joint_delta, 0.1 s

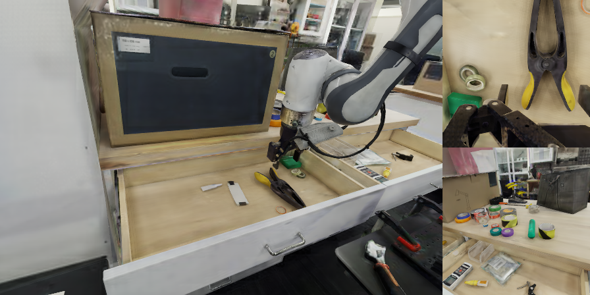R joints 25 23 2 -133 -32 152 55, 464 224 -43, 11 -18 -98, 2 98 -18, 75. Camera 33 705 311, 78 -42 -47, -43 -90 10

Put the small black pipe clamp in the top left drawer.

R423379482385565497486483
